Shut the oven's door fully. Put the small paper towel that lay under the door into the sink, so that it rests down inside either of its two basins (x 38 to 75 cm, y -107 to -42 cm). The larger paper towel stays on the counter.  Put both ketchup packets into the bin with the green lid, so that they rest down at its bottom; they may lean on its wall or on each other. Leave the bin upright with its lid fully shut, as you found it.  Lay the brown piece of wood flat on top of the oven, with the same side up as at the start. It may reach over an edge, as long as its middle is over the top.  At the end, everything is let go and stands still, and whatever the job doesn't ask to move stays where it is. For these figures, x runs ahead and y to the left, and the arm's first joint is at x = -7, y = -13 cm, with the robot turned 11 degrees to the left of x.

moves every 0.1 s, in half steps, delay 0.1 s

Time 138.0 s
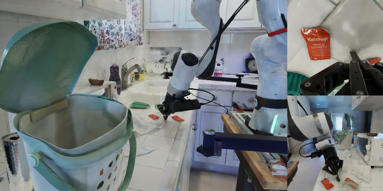C515 R525594497479586546408499461000e588439463

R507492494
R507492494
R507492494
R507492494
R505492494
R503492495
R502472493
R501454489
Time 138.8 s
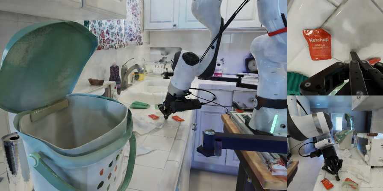C515 R526593496479586546408499461000e590438463

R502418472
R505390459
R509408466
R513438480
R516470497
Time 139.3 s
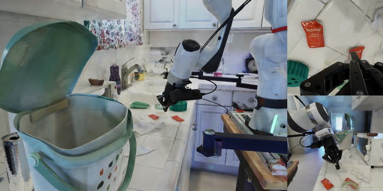C515 R524580490478587545408497461000e602432463

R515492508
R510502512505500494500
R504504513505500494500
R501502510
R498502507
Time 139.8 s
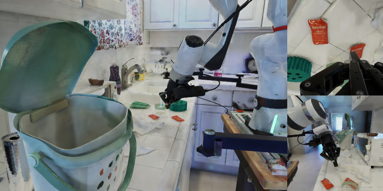C515 R527578490479586546408499460000e608430464

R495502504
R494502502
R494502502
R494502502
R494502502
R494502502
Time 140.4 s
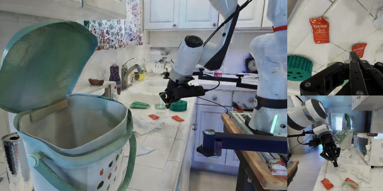C515 R527578490480586546408500460000e608430464

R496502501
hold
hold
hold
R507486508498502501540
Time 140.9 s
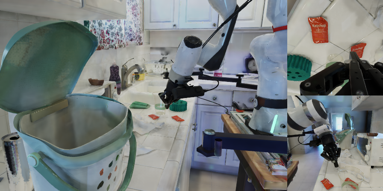C515 R526578490480586547408500460000e607430464

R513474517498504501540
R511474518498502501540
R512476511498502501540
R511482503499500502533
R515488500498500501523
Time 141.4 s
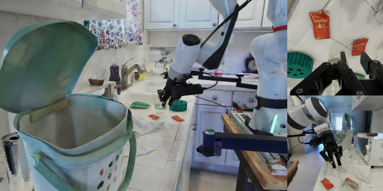C515 R526576493481586547408500461037e608430465

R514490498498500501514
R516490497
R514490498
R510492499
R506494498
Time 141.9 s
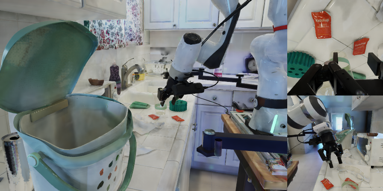C515 R527575493481587546408500461055e610429465

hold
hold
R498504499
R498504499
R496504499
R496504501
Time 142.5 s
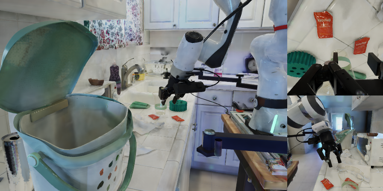C515 R528574493480587546408499461055e612429466

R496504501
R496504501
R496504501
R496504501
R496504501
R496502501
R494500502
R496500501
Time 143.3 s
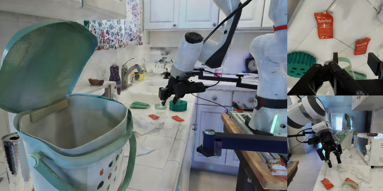C515 R528575493481587546408500461055e612429466

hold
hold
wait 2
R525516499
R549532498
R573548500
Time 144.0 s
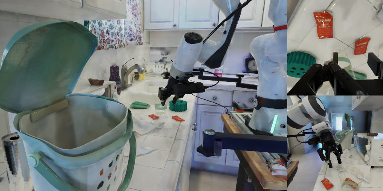C515 R529576493481587546408500462055e611429465

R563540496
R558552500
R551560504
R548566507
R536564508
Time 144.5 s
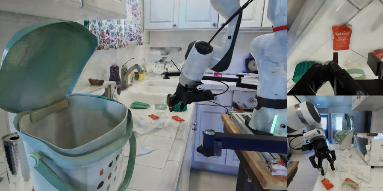C515 R538584494480586548408500462055e607430465

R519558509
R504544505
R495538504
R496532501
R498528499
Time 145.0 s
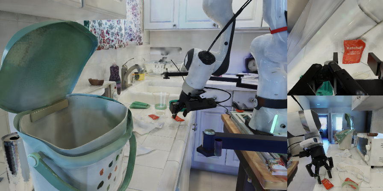C515 R542592496481586548407501462055e598434464

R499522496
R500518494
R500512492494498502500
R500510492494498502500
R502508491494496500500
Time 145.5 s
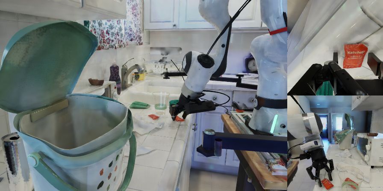C515 R542595497481586548407500463055e593436463

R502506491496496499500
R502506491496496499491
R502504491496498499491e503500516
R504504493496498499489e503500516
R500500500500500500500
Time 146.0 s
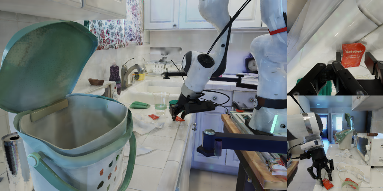C515 R541595497480585548408500462046e594435463

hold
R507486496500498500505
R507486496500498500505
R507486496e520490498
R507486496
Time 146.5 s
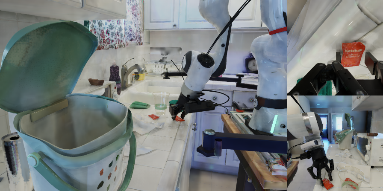C515 R541594497480585548407499462047e594435464

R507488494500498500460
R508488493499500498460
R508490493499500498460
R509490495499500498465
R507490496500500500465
